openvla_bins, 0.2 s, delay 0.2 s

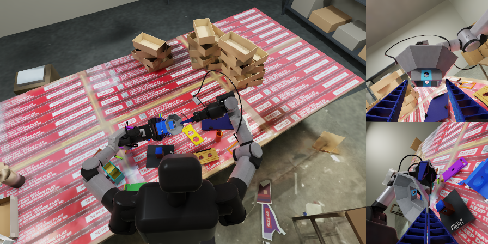R -9 3 1167, -95 26 17, 15 -7 99, 4. L -78 21 1161, 92 -26 -29, 28 96 2, 68. Camera 1220, -3 -55 -83

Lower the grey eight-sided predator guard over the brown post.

128 128 128 128 128 128 0 129 128 128 128 130 128 70
